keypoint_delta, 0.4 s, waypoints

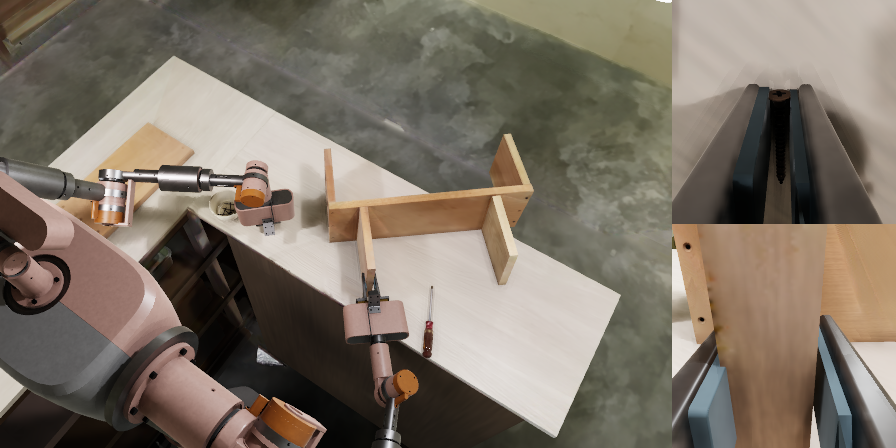R 78 1279 564, -9 9 99, 100 1 9, 19. L -183 1350 741, 0 100 0, -99 0 -17, 6. Camera 1362, 0 87 49, 100 0 0

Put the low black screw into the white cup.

R500500500505500500495500499 L489470501509499501497499499
